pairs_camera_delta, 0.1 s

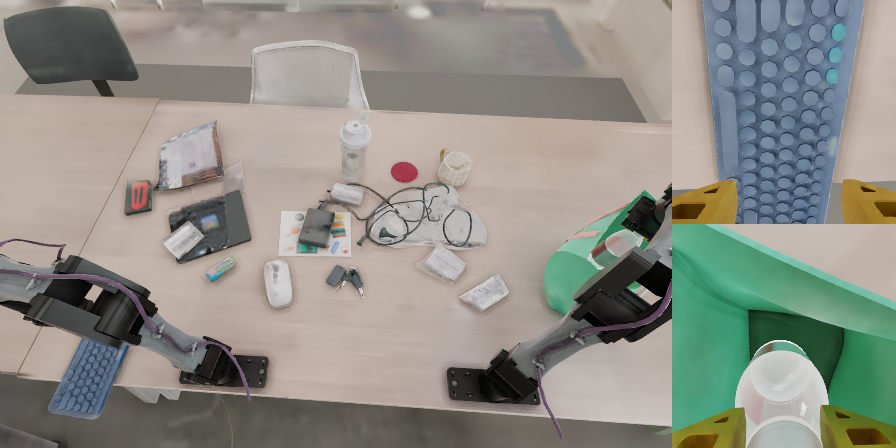R 687 15 815, 32 24 91, 68 61 -40, 28. L -565 209 793, 5 50 86, 100 3 -8, 42. Camera 912, 0 -53 -85

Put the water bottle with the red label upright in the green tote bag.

R: position x=-5 y=+12 z=+17 rotation rx=-2.2 ry=-2.5 rz=+1.0 grip=-23 | L: rotation rx=-0.1 ry=+0.1 rz=+0.0
